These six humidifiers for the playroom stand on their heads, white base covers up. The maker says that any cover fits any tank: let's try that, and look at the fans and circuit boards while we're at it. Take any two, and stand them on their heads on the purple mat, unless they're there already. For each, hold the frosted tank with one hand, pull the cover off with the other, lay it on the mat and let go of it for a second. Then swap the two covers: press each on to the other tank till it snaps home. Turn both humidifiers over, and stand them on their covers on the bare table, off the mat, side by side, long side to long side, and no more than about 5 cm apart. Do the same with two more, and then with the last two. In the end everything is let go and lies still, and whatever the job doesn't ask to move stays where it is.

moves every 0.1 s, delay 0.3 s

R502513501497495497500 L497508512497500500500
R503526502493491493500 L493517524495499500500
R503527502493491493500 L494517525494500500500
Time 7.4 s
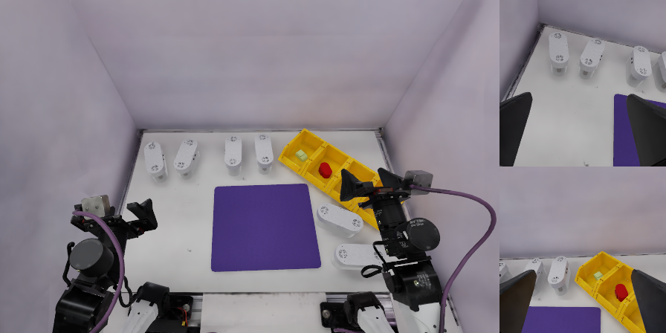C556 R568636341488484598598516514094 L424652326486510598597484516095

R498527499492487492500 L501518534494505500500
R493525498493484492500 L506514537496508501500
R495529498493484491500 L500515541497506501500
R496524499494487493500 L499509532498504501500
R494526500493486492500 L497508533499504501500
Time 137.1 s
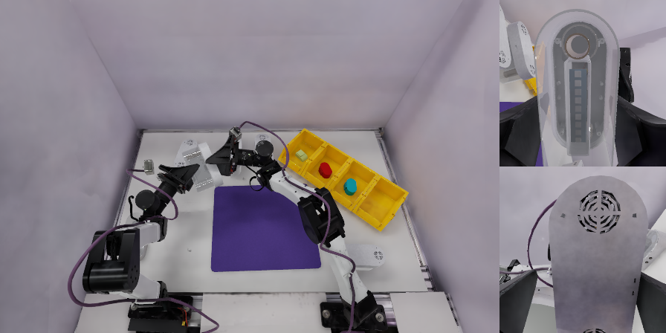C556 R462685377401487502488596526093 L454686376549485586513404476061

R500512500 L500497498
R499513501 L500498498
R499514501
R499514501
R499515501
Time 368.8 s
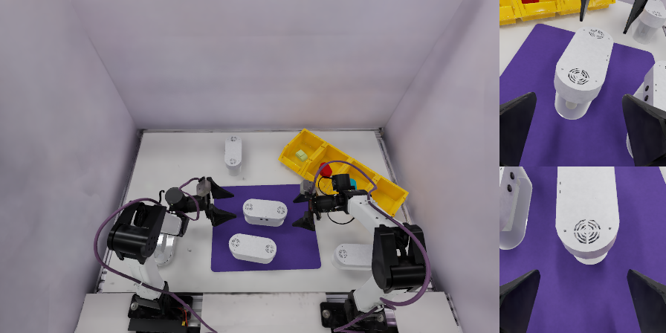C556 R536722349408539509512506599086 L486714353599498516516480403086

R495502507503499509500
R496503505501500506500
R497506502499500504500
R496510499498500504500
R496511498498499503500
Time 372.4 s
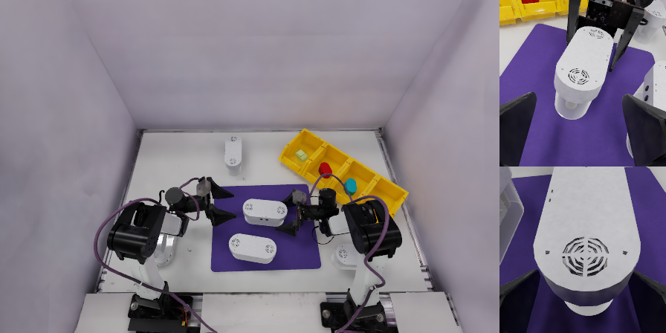C556 R522735351401512507507502600086 L486714353599498516516480403086

R497505507501505499500
R497507506500504499500
R499506507501504499500
R501505508501505499500
R502503508502505499500
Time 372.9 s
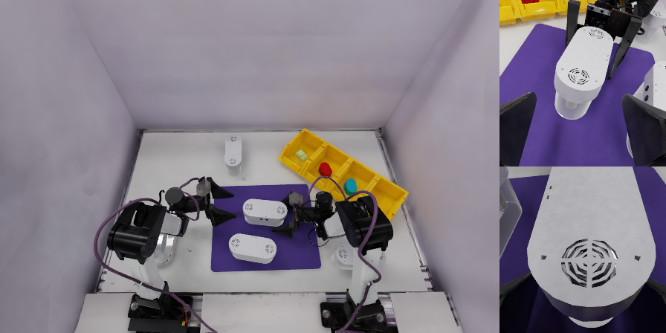C556 R519738350401511506507503600086 L486714353599498516516480403086

R502501509502505499500
R503500508502505499500
R504500508502505499500
R503500508501505499489
R503500508501505498489
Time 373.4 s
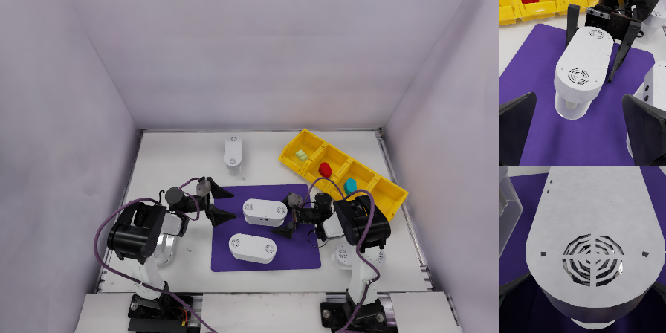C556 R519739350401510506507503600086 L486714353599498516516480403086

R502499508501504498460
R503500507501504499460
R503500505500503499460
R503499505500503499460
R502499504500502499460
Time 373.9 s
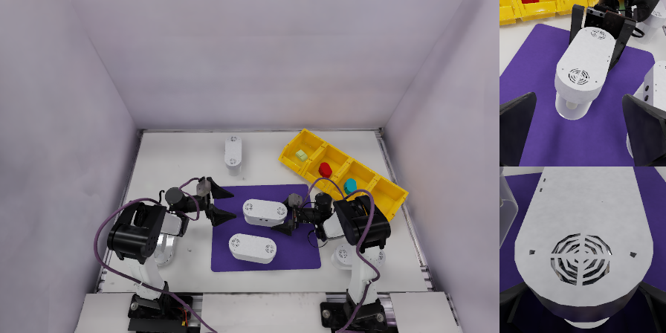C556 R519739351401511508509502600062 L486714353599498516516480403086

R502499504500502499460
R501499503
R501499503
R501499503
R501499503
R501500503
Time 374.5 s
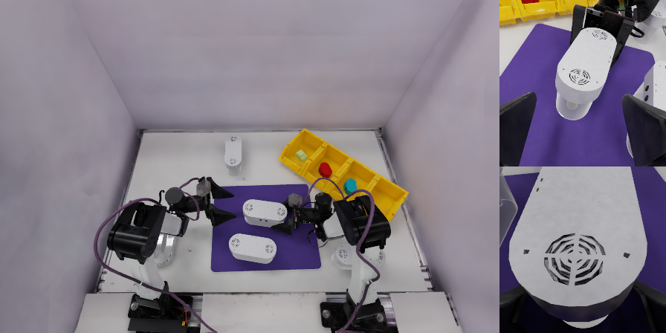C556 R519739351401511508508502600063 L486714353599498516516480403086

R501500503
R501500503
R501499502
R501499502
R501499502
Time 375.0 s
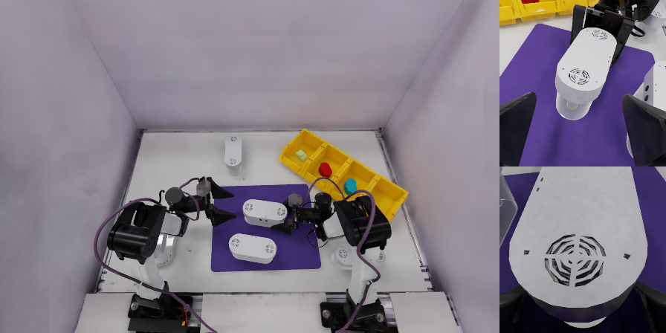C556 R519739351401512508509502600062 L486714353599498516516480403086

R501499502
R501499502
R501499502
R501499502
R501499502
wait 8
R500491501
R500482501
R500470502497503500490
R498459502495505500490
R494459500491507502490
R491465499486508503490
R489475498482510504490 L499497503493495499500
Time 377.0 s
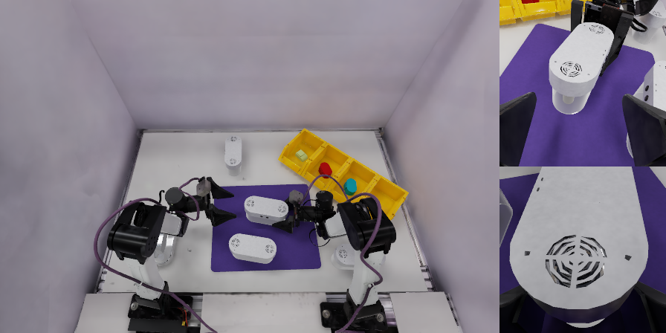C556 R520736352402514514515507599062 L486714353599498516516480403086

R488482498478512504490 L499494507487491497500
R485480499479512506490 L498491510480488495500
R483476501481512508490 L498488512477485494500
R483474503483513510490 L497486513475484492500
R483474505484513511490 L497485513475483491500
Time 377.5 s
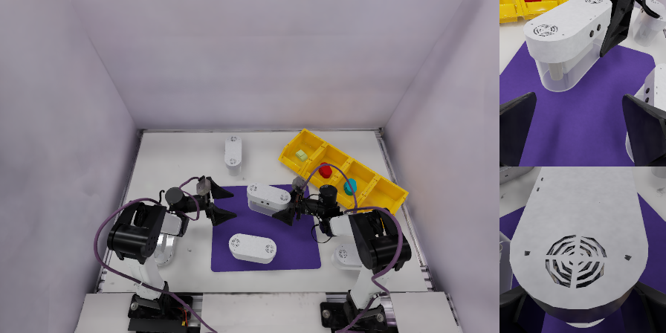C556 R521726356406519528532526591062 L486714354598498519518475405086

R483472506485514512490 L497487512474483490508
R482469507487514513490 L497489511473483490509
R482466508488514515490 L497488510474483489507
R482464509489514516490 L498488510474483488500
R482463510491514518490 L498488510475483487500
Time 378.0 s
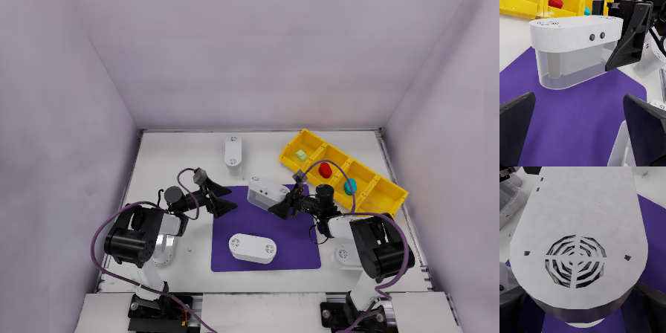C556 R519723359413524544549555568062 L485710360592498539532447421092

R481461511492514519490 L498489510475483486500
R481459511494513520490 L497489510476483486500
R480456512495513522490 L497488510477483485500
R481452513498513523490 L496488510478483484500
R480448514499514524490 L497488511479483483500
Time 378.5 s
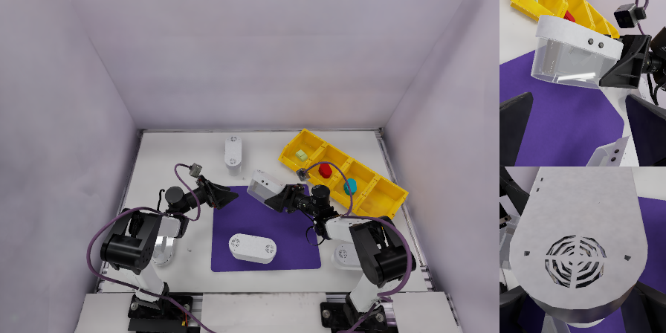C556 R517721363422526556554573541062 L484707365584499554536426442093

R480445514501514526490 L497488511479483483500
R480442514503513527490 L497487511480482482500
R480440515504513528490 L498486511481482481500
R481439515505513529490 L498486511483482480500
R481439515506513529490 L499489511483482480500
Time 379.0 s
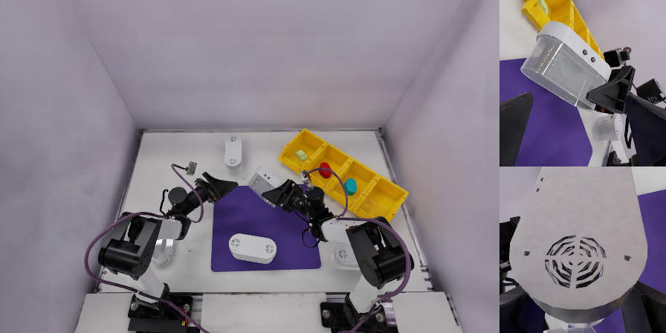C556 R514719366432528568546589509062 L484703370571501570529408472093

R481439514507511529490 L499490511485483481500
R482442512510509525490 L499490509489485484500
R483444511511506523490 L500489507492488487500
R483446510512505521490 L501489507495490490500
R482448508513504520490 L503489506496491491500
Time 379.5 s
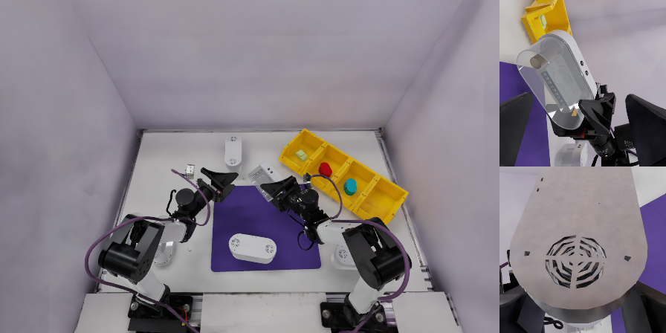C556 R512714370442524577528596492062 L485702374559503581515401493093

R482449507513503519490 L505488507497492491500
R482452506513502518490 L505487507498493491500
R483455505513500515490 L503487507500495493500
R483457504514499513490 L501488506501496495500
R483458502515498511490 L501490505501497496500
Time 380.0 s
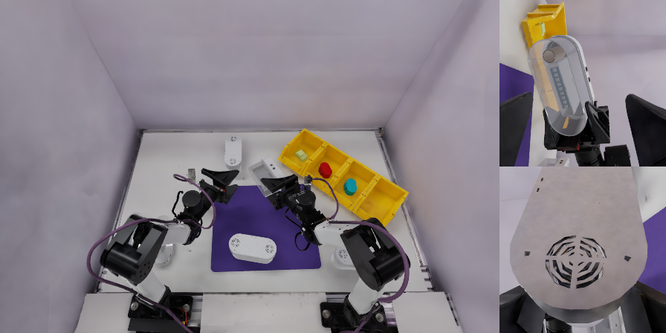C556 R512710372448520583514598485062 L486702376551506586506400503093

R483459501516497510490 L502491504502498497500
R482460501516496509490 L502491503502499497500
R483460500516496509490 L502492502
R484461500515496508490 L501494501
R490464499514497508490 L501495501
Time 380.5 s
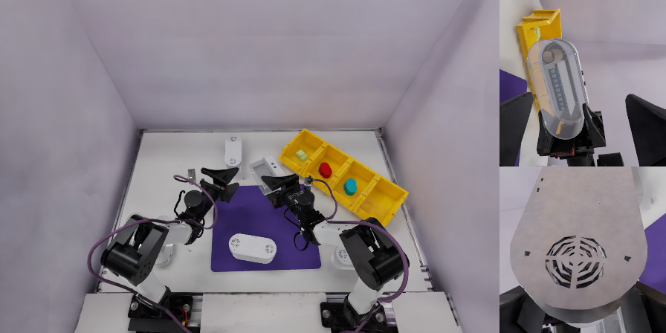C556 R512709374450518585509598484062 L486701377548504588502400504093

R495469501512499507490 L501496500
R499475501510499505490 L500497500
R499481500507499504490 L500497500
R500486500506499503490
R500490500504500502490
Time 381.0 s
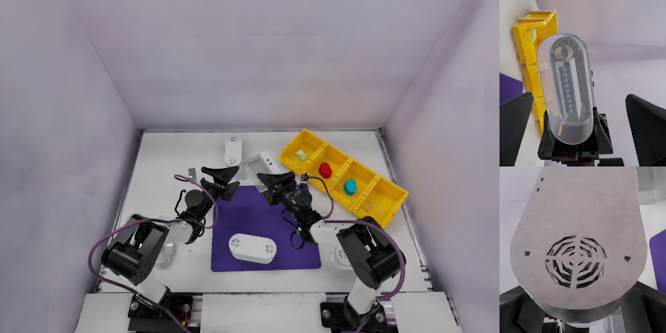C556 R508703374447510584505600492062 L487700377547503588501400503093

R501494500
hold
hold
R500503500
R500503500
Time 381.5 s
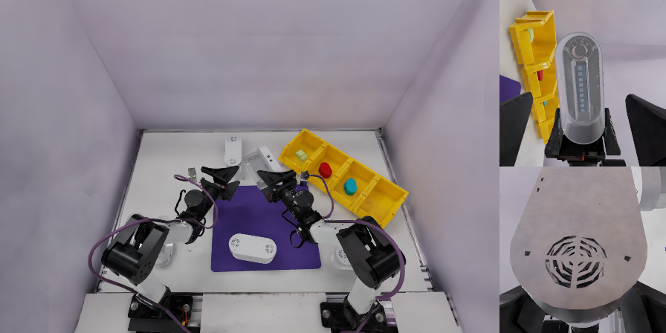C556 R508698374447502585501600498062 L487699377547502588500400502093

R500503500
R500503500
R500503500
R500503500
R500503500
R500503500
R500503500
R500502500 L506500505499500500500
R500502500 L513499509498500500500
R500502500 L520499513497500499500
R500502500 L523503513495500499500
R500502500 L521508512494499500500
L519511511494499501500
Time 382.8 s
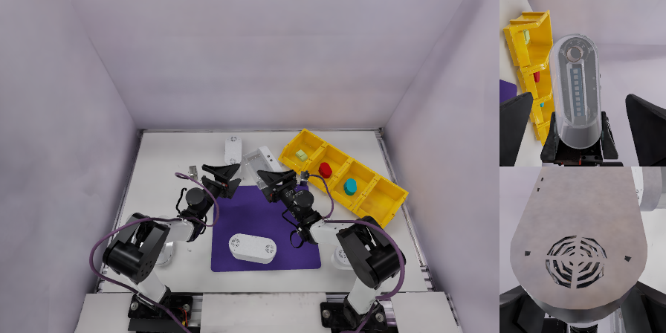C556 R508698374447502585501600498062 L489697379548500588500400500093

L519512510494498501500
L518511510495498501500
L514511507495498501500
L511510506496498501500
L509509506496498501500
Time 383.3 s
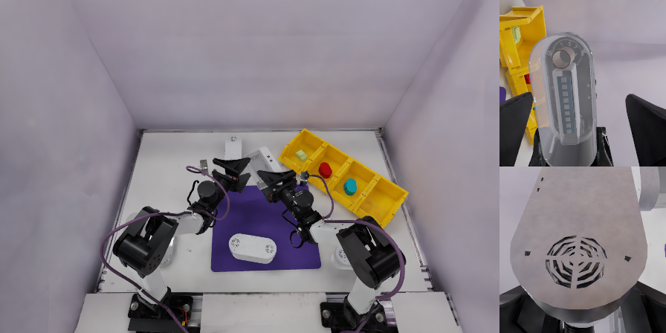C556 R508699374447503585502600497062 L497696384549501587499400502093

L510508506496499501500
L508508504496499501500
L506509502496499501500
L504509501496499501500
L502510501496499501483
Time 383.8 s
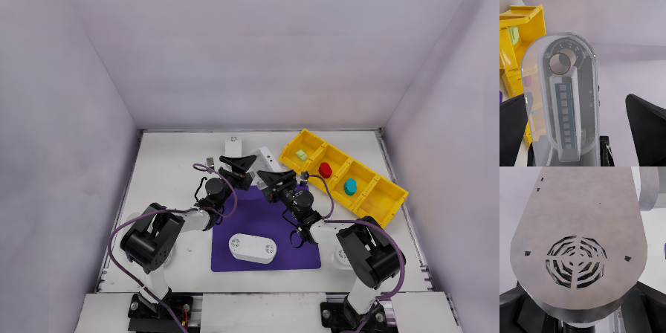C556 R508699374447503585502600497062 L502696387548501588499400502093

L501509500497499501483
L500508499497499501460
L499505499498499500460
L499502498499500500460
R500503500 L499500498500500500460
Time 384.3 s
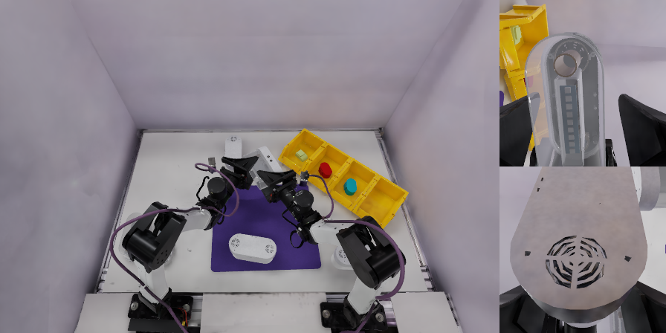C556 R507699374447503585501600498062 L503698387548503588499400504075

R500503500 L499500498499500500460
R500503500 L499500498499500500460
R500506500499500499533 L499500498
R500509500499500499533 L499500498
R500509500499500499531 L499500498
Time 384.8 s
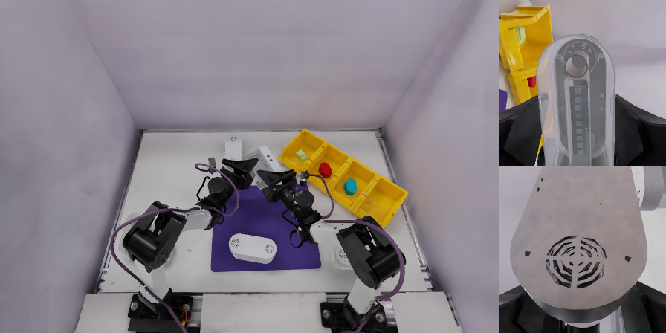C556 R507698374447502584501600498062 L503699387548505588500400505062

R500511500 L499494498
R500514500497500498500 L500490498503500497490
R501514500497500498500 L500489498504500497490
R501513499497500498500 L499490498504500497490
R501510499497500498500 L499490499504500497490
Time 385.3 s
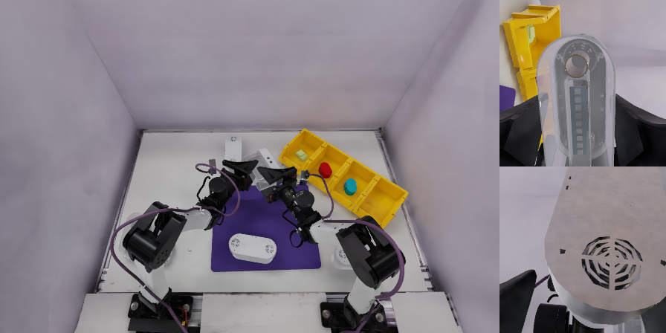C556 R507697374446500584500600500094 L503702387547509588502400509062

R501506498 L500490499503500498490
R501506498 L500491500502500498490
R501506498 L500494500
R501506498 L500495500
R501505498 L500496500
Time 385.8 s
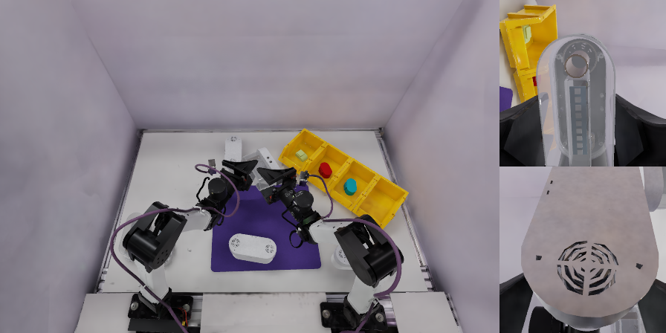C556 R507699374447501584500600499094 L503700387548507588501400507062

R501505498 L500496500
R501503499 L500497500
R501502499 L500497500
L500497500
L500497500
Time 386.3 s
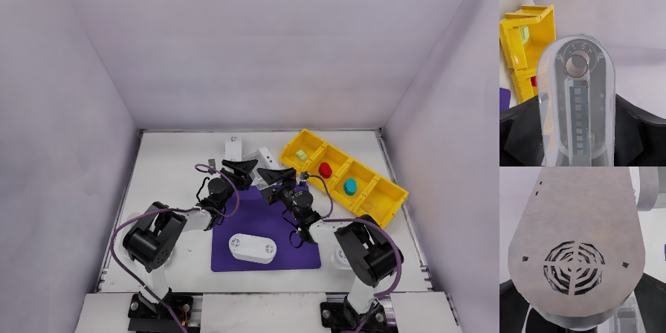C556 R507700374447503584501600497094 L503700387548506588501400506062

R500498499 L500498500
R500498499
R500497500
R500497500
R500497500
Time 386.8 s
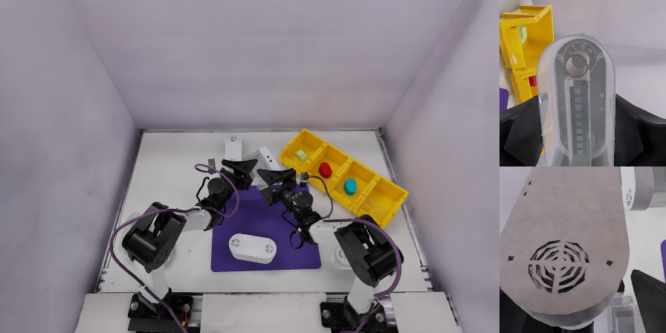C556 R507701374447504584502600497094 L503699387548505588500400506062

R500497500
R500497500
R500497500
R500497500
R501492499
R501488497
R503488493
R505491488
R506498485
R506503484
R505502485
R504501485
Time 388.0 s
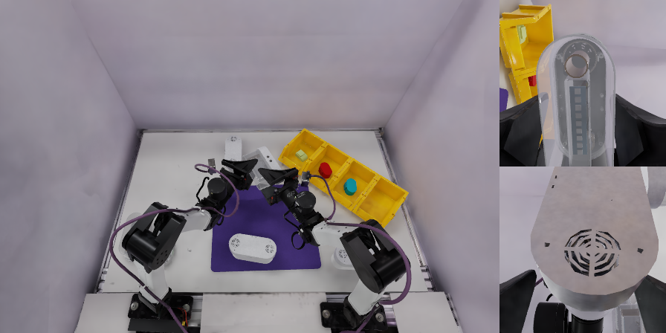C556 R509696371446502584501600499094 L503699387548505588500400506062

R504500485
R505500485
R510500478
R514498471
R513499471501497494500
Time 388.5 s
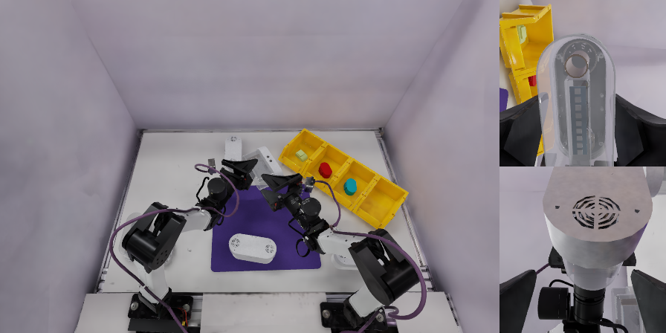C556 R511695365446502584501600498094 L503699387548505588500400506062

R509499476504492490500
R503505482505487484500
R499516484505484480500
R497522484504483478500 L491492504500500502490
R494521482505482477500 L481485509500501503490
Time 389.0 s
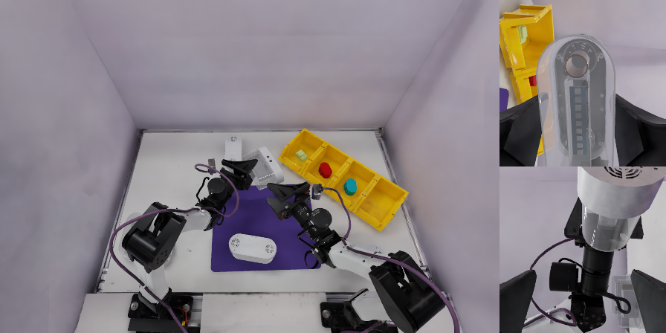C556 R515691355443500582504600503094 L503699387548506588500400506062

R492519482506481478500 L474473511500504510490
R491515484507481479500 L470461512501506515490
R493509490506486484500 L479464508502507515490
R493505493506486485500 L478480503502510517490
R493503494507486485500 L474505500498512521490
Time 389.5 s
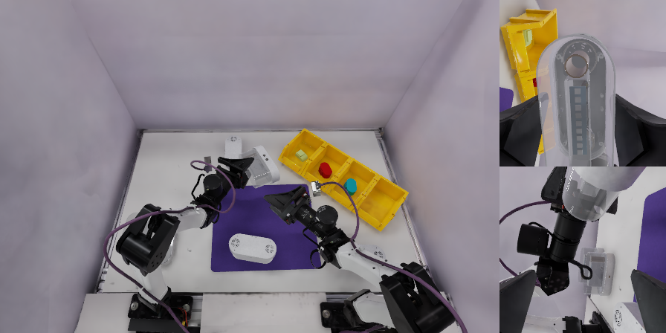C556 R514697347427511568528595515094 L496695390547511588505401509062

R494501496506488488500 L476523499495511521490
R494502495507488487500 L467525502495510522490
R494505494507487486500 L465517501497511522490
R495503495506489487500 L473507498500512518490
R494501494507487487500 L469503499501512519490
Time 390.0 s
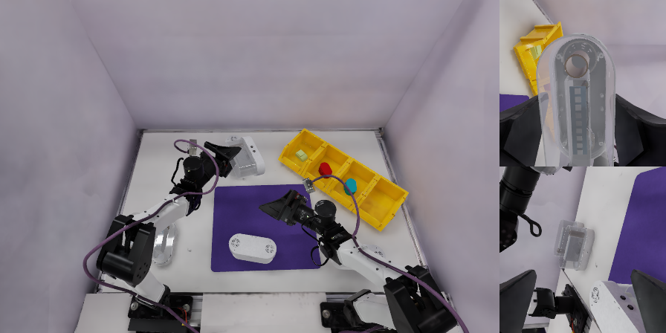C556 R512699343420519558539588525094 L486690392550518585522403508062

R493503492507486486500 L467504498501513520490
R493503493506487487500 L473506497500513518490
R492504492506487486500 L468509498499513519490
R491506490506486485500 L466513497498513520490
R492506491504487487500 L472513496497513518490
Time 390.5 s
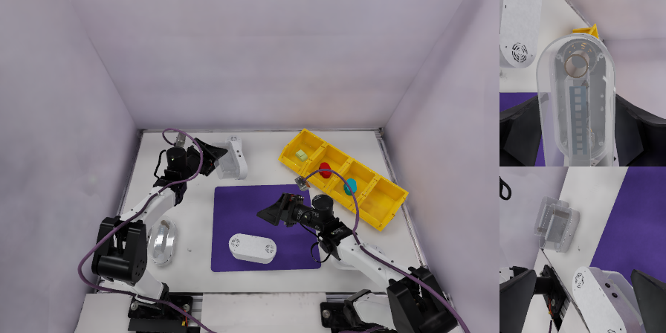C556 R511702341417528548549578539094 L470693395551532580545411507062

R492507490505486486500 L468517497497513519490
R493509490504486485500 L466524497495514520490
R493510491503487486500 L472528496493513517490
R492511490503486485500 L467532497492513518490
R493514490503486484500 L465533496491513519490
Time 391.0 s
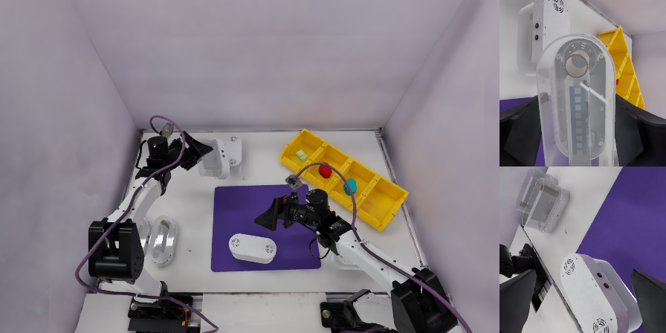C556 R509703338416537539553567552094 L459692396549540578561421502062

R493513491502487486500 L471529495492513516490
R494513491503487485500 L467528496492513517490
R495514491504487484500 L465529494492514518490
R495512493503489485500 L471528494492513515490
R495513492504488484500 L467529494491513516490
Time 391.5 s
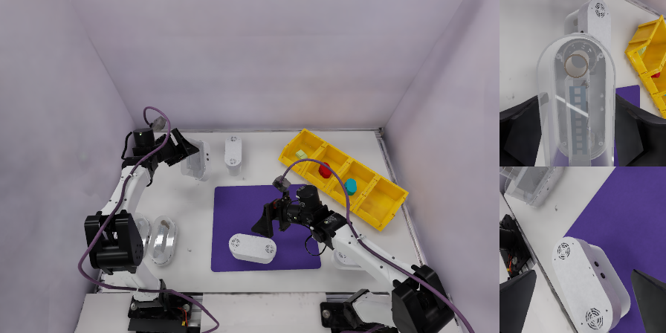C556 R507704334417547529553554565094 L444696398544552573578437499062

R496514493504488483500 L464531492491513517490
R497513494503490485500 L469528493491512515490
R497513493504489484500 L464530493491511517490
R497514492504488483500 L460531493490511518490
R497512494503489485500 L466529493491510516490
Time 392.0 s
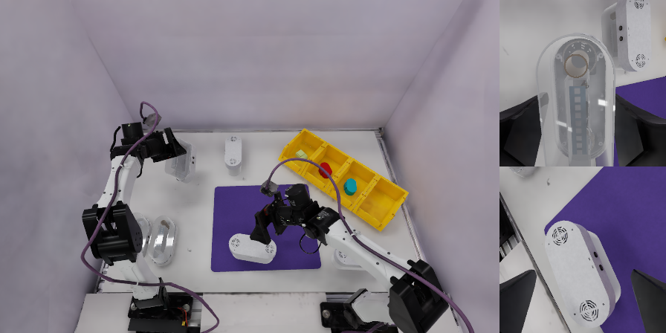C556 R505707330421558520550541576094 L431699400539562568589454491062

R496513493504489484500 L461530493491510517490
R498514493504489483500 L459532492490510518490
R498512493503490484500 L465529492490509516490
R497512493504489484500 L462533494490510517490
R499513493504489482500 L461537491489510518490
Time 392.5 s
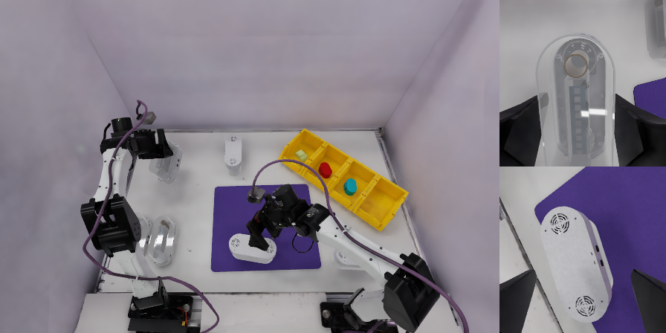C556 R503710326429569514543528586094 L418702402530571564595474485062

R499512494504490484500 L467535491490509515490
R499512493504489483500 L474543490490508513490
R500513493504490483500 L484547489491507510490
R500511494504490484500 L490548490491506507490
R499512493504489483500 L495552489491505504490
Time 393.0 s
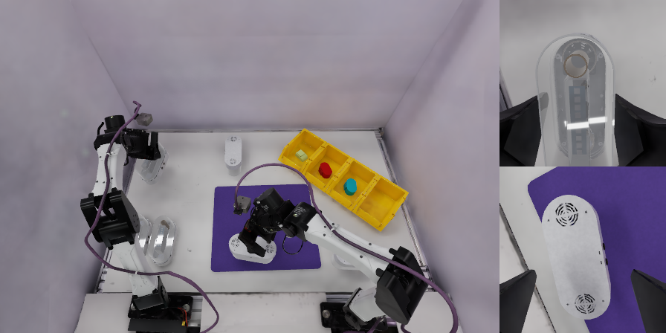C556 R501712323439579510533514593094 L405707403519577561597493478062

R500512493504489482500 L497548490491504502490
R500511494504490484500 L498543491492504501490
R502510496502494487500 L499539492493503500490
R504508498500498491500 L500538491493503500490
R504505501499500494500 L500538490492503500490
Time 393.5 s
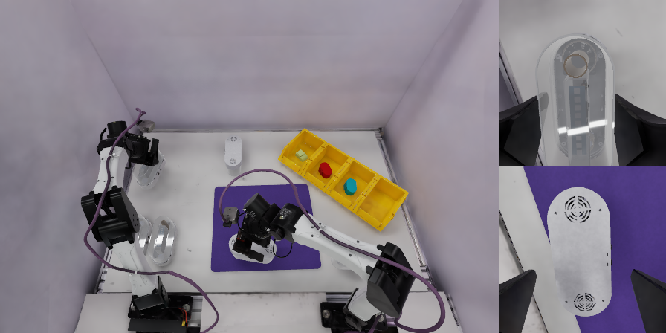C556 R499714320451587508521503598094 L401715402515580559597501475062

R501504502499500496500 L501538489492503499490
R500504501499500496500 L501537489492503499490
R500504501499501496500 L501539489492503499490
R500504501498501497500 L502536488491503499490
R501503499 L501533489492503499490
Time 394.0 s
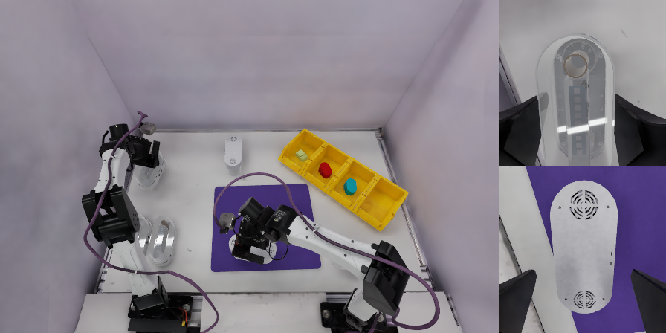C556 R500715319456589508516499599094 L401719403514579559597502475062

R501501498 L502531488491503499490
L502531488491503499490
L502531487491503499490
L502531487491503499490
L502528487491502499490
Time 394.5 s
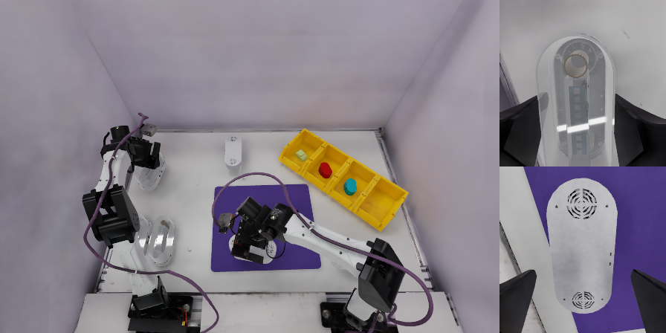C556 R500717319459591507516500599094 L401720403514579560597502475062

L502519490494501499490
L501508493496501499490
L501499495
L500497498
L500496499
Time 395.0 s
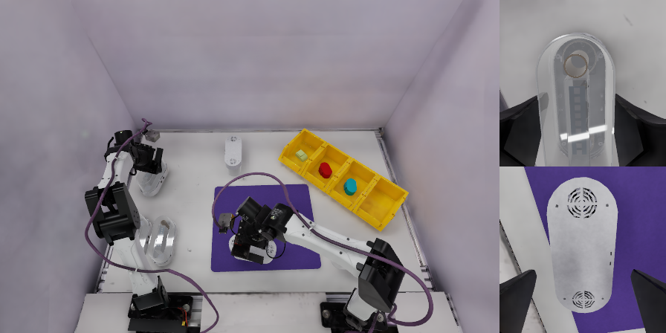C556 R500717319459591507516500599094 L401729401516583553596500472062

L500495500
L499495501
L499495502
L499495502
L499495502
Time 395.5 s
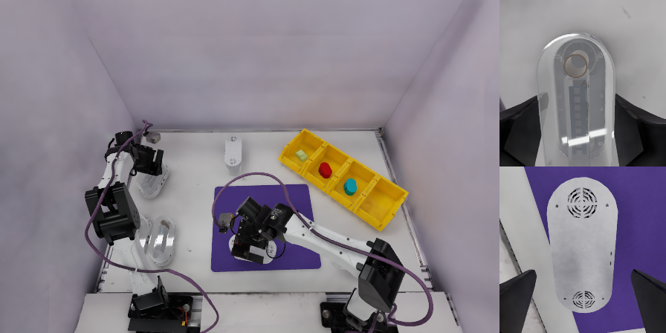C556 R500717319459591507517500599094 L401729399516584552596499472062

L499495502
L499495502
L500496503
L500496503
L501497502
L501498502
L501498502
L501498502
